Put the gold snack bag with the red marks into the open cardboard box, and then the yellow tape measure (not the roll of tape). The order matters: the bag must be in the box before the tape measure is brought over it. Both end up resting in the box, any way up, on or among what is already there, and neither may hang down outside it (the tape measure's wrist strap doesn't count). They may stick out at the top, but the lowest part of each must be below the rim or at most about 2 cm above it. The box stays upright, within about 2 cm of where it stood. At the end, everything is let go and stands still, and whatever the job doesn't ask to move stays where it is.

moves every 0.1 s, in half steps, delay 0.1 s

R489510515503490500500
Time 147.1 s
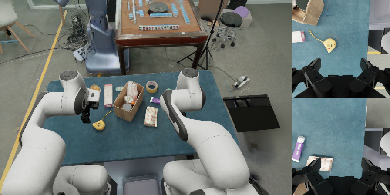C556 R549716367502600497509497400085e556628251 L426712361499600500504500400085e432629242

R478520531506478501500
R462536550506464501500
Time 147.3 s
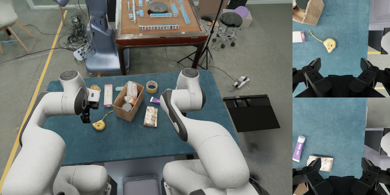C556 R549716368502600498510498401085e556628252 L426712361499600500504500400085e432629242

R452550563503454500500
R459550552498462501500
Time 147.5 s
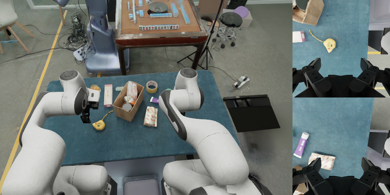C556 R546717372502600501518501402085e557627254 L426712361499600500504500400085e432629242

R460554557497458500500
R459552565497454500500
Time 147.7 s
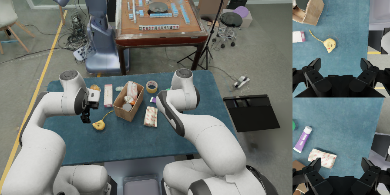C556 R543721375502600502528501404085e557625259 L426712361499600500504500400085e432629242

R467542556497462500500
R462546560497460500500
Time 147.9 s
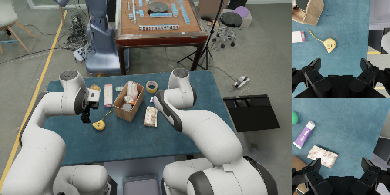C556 R540724379501600502538501407085e557623265 L426712361499600500504500400085e432629242

R461550566497456500500
R469544555497462500500
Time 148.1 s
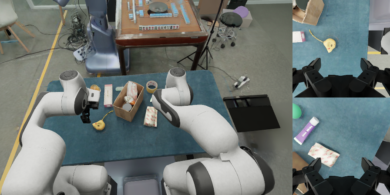C556 R537727382501600502546501411085e556622271 L426712361499600500504500400085e432629242

R467550559497460500500
R463556564497454500500
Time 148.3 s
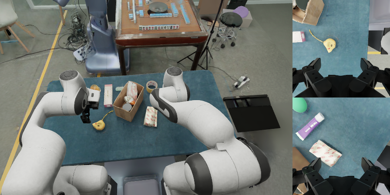C556 R534730386501600502554501416085e556621277 L426712361499600500504500400085e432629242

R470548557497462500500
R467556559497460500500
